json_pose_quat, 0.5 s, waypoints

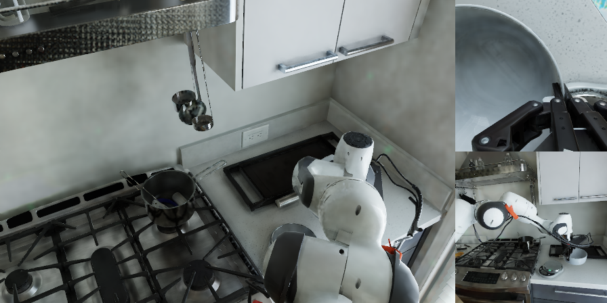R 715 -301 118, 14 -4 -99, -96 24 -15, 4. Camera -50 46 1035, 76 -3 -64, -4 -100 0
{"arm": {"position": [0.715, -0.301, 0.118], "rotation": [0.046, -0.615, 0.785, -0.059], "gripper": 0.004}}

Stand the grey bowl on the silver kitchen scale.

{"arm": {"position": [0.653, -0.182, 0.120], "rotation": [0.031, -0.457, 0.887, -0.062], "gripper": 0.000}}
